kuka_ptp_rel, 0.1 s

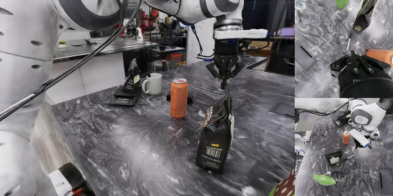R joints -12 25 -2 -75 -13 89 -49, 602 -209 145, -26 -19 -95, -58 81 0, 0. Camera 21 -360 377, 66 60 -45, 66 -75 -3

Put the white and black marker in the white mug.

PTP_REL {A1 -0.48, A2 -0.71, A3 -0.11, A4 -0.50, A5 -0.12, A6 -0.28, A7 -0.50}
GRIP(40.0)
